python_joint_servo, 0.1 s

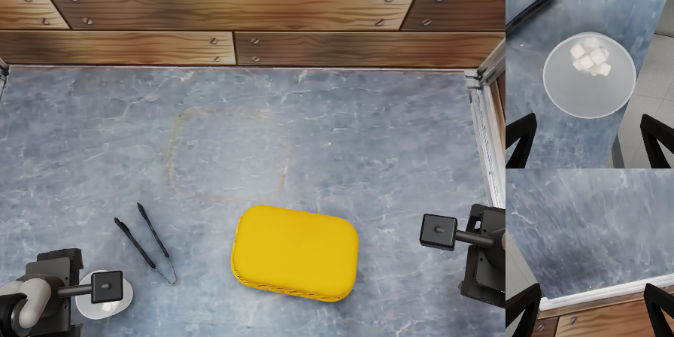R joints -69 83 -83 -116 11 35 -52, 328 -339 171, 0 0 -100, 96 -27 0, 87. L joints -71 84 -99 -126 8 38 -38, 252 290 125, 1 0 -100, -99 -17 -1, 88. Camera 254 -24 777, 33 4 -94, 4 -100 -3
right.servo_j([-1.208, 1.453, -1.457, -2.021, 0.190, 0.604, -0.914])
right.gripper.move(0.087)
left.servo_j([-1.236, 1.462, -1.734, -2.201, 0.148, 0.658, -0.658])
left.gripper.move(0.088)

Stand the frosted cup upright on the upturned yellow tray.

right.gripper.move(0.088)
left.servo_j([-1.191, 1.422, -1.727, -2.163, 0.156, 0.656, -0.625])
left.gripper.move(0.090)
